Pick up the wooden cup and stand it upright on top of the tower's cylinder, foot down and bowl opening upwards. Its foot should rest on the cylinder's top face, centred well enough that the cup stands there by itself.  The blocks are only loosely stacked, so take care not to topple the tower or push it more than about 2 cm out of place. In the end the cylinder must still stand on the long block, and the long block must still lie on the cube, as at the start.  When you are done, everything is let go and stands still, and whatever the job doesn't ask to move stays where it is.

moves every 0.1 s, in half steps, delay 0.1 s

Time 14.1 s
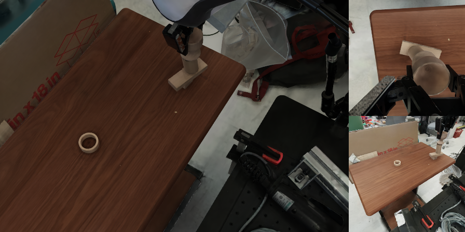C562 R505672383502600498445499417048e569543306

R496510502
R496508502
R496508504
R496508504
R498508504
R498506502
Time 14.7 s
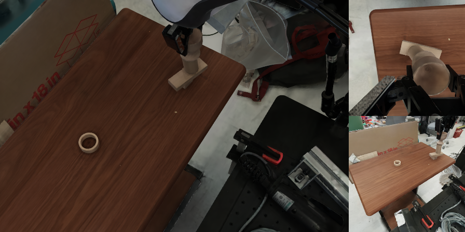C562 R505672383501600499445500417048e569543307

R500504498
hold
hold
hold
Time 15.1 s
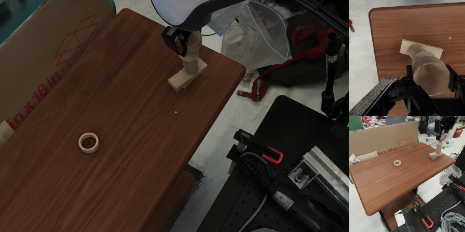C562 R505673383501600499444500417048e568543307

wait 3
R502496500
R504496500
R504496500
R504496500
R504498500
hold
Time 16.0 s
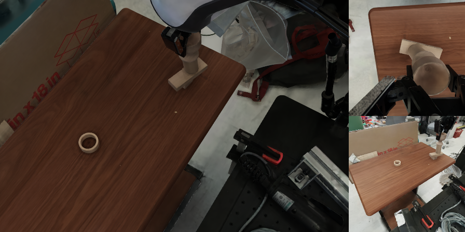C562 R504673383501600500444500417048e568543307

hold
hold
hold
R502500502500500500540
R502500502500500500540
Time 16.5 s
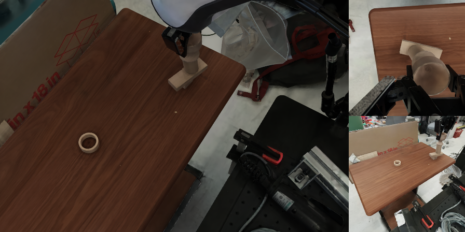C562 R505673383501600500444500417047e569543306

R500498500500500500540
R500498500500500500533
R500488500500500500525
R500480500500500500516
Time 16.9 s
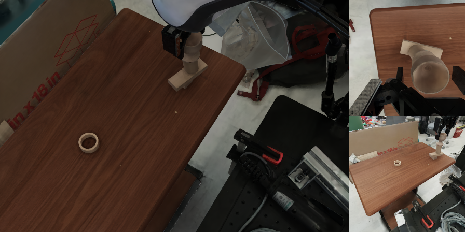C562 R505673383501600500444500417080e569543306

R502460498500500500508
R504444494
R511426489
R517410483
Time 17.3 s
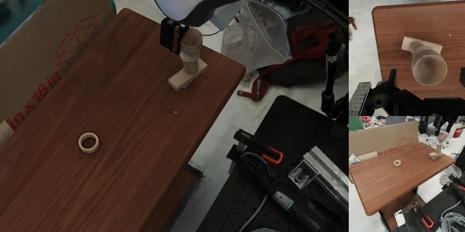C562 R505667384500600502444501417088e571541303

R519414481
R521424479
R517452481
R513478483494498500500
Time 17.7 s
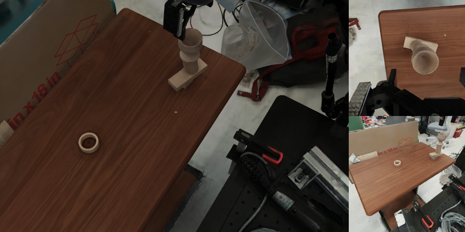C562 R507654382500600503444503417088e575538297

R507496486494498500500
R505504488492498500500
R503504490492498500500
R500502492494498500500
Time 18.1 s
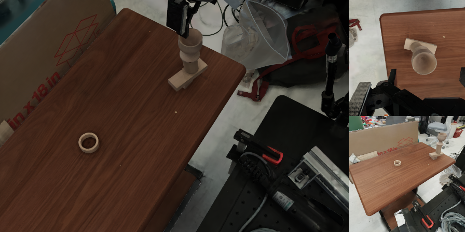C562 R508654381501600502443503418088e576538296

R498502494494498502500
R496500496
hold
hold
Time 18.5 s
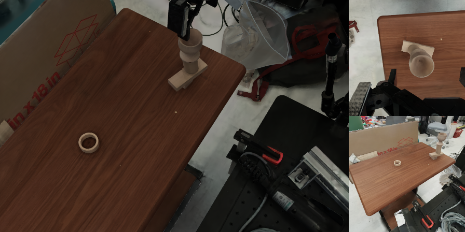C562 R508654380500600500444500417088e576538296

R498498504
R498498506
R498498506
R498500506
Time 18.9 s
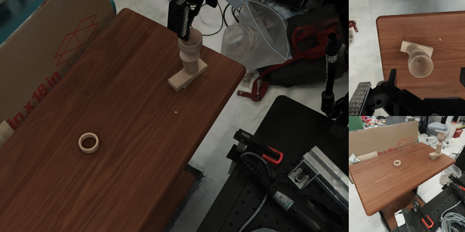C562 R508654380500600500444500417088e576538296

R500500504
hold
hold
R498504502
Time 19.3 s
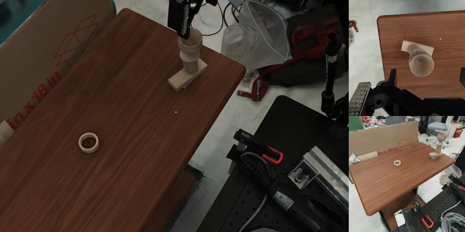C562 R508654381500600500444500417088e576538296

R498504500
R498504500
hold
hold
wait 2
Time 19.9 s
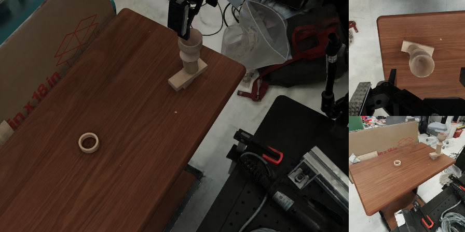C562 R508654381500600500444500417088e576538296

hold
hold
hold
hold
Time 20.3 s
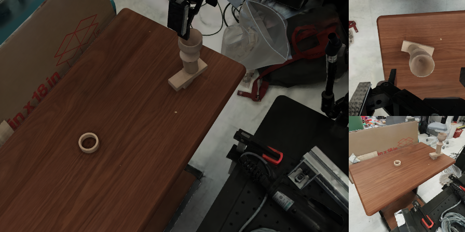C562 R508654381500600500444500417088e576538296

hold
hold
hold
hold
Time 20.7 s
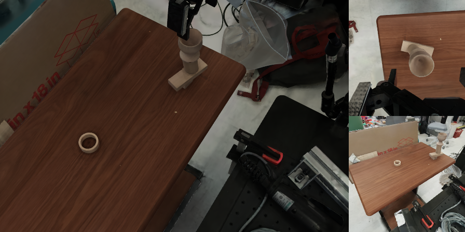C562 R508654381500600500444500417088e576538296

hold
hold
hold
hold
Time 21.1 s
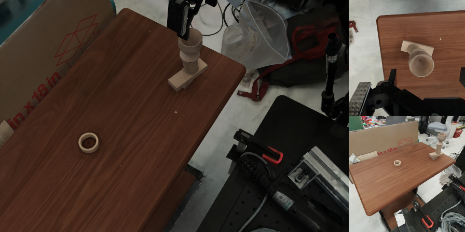C562 R508654381500600500444500417088e576538296

done
